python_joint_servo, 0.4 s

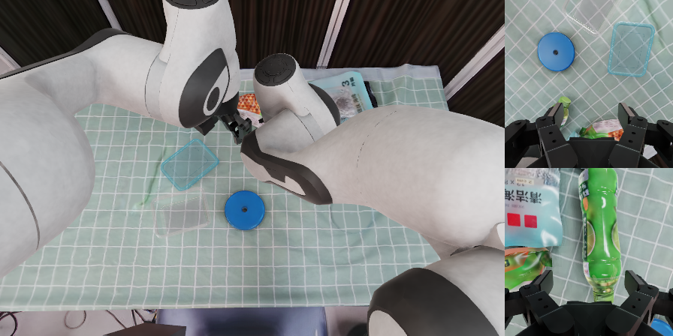R joints 9 22 10 -120 -25 141 62, 562 -87 102, 9 -19 -98, -93 -36 -2, 85. L joints -9 3 -10 -123 -4 127 155, 514 62 239, -1 -6 -100, 60 80 -6, 65. Camera 192 -10 842, 37 1 -93, 8 -100 2
right.servo_j([0.159, 0.378, 0.177, -2.100, -0.437, 2.455, 1.085])
right.gripper.move(0.085)
left.servo_j([-0.158, 0.050, -0.175, -2.152, -0.069, 2.208, 2.709])
left.gripper.move(0.065)

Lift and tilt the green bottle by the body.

right.servo_j([0.142, 0.342, 0.142, -2.174, -0.508, 2.484, 1.045])
left.servo_j([-0.159, 0.019, -0.170, -2.162, 0.004, 2.181, 2.768])
